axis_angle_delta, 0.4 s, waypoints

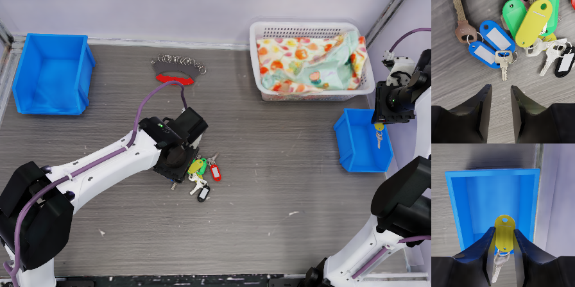R 416 -507 134, 41 -10 -91, -2 -100 10, 21. L 281 30 51, 18 -12 -98, -45 -89 2, 24. Camera 12 -16 849, 41 -7 -91, -1 -100 7

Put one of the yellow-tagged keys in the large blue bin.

right position: 0.2 0.3 -1.7; rotation: 0.56 0.82 0.05 2.3; gripper: 1.5
left position: -0.5 -0.2 -1.2; rotation: 0.49 0.74 0.46 2.5; gripper: 2.4
